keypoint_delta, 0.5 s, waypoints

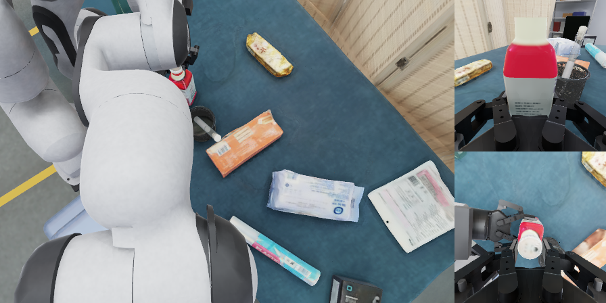R -132 748 375, 0 100 0, 99 0 -17, 36. L -136 884 372, 90 30 -33, -35 0 -94, 52. Camera 969, 0 98 19, 100 0 0

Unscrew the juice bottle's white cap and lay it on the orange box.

R603514439537500497464500502 L499501499512502537485502462
